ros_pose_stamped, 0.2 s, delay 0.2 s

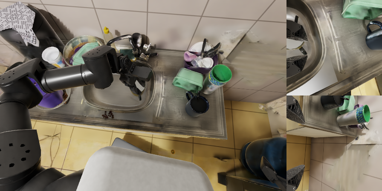R 375 -453 180, 75 30 -59, 38 -92 2, 92. L 437 165 97, 9 -38 -92, -100 -2 -9, 31. Camera 159 22 823, 32 15 -93, 44 -90 0
right_pose: {position: {x: 0.3747, y: -0.4528, z: 0.1804}, orientation: {x: -0.873, y: -0.180, z: -0.446, w: 0.079}}
right_gripper: {position: 0.0924}
left_pose: {position: {x: 0.4367, y: 0.1654, z: 0.0974}, orientation: {x: 0.695, y: -0.691, z: 0.169, w: 0.106}}
left_gripper: {position: 0.0314}

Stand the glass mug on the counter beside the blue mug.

left_pose: {position: {x: 0.4372, y: 0.2507, z: 0.0402}, orientation: {x: 0.702, y: -0.686, z: 0.167, w: 0.096}}
left_gripper: {position: 0.0335}
